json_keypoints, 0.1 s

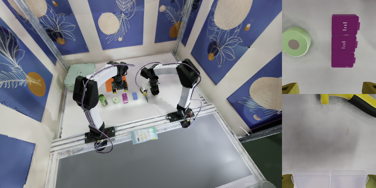R 252 -162 33, 2 -14 -99, 100 2 2, 61. L 254 110 108, -1 1 -100, 0 -100 -1, 54. Camera -272 89 813, 55 -14 -83, -25 -97 1
{"right": {"points": [249.1, -145.0, 152.0, 211.4, -162.9, 32.5, 292.1, -161.6, 34.1]}, "left": {"points": [254.2, 108.5, 227.6, 253.8, 72.6, 107.3, 253.5, 146.7, 108.0]}}

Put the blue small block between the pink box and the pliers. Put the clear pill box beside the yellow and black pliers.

{"right": {"points": [253.4, -144.4, 123.6, 217.9, -161.9, 5.3, 286.6, -162.2, 4.6]}, "left": {"points": [254.3, 108.3, 227.6, 253.9, 72.2, 107.3, 253.7, 146.8, 108.0]}}
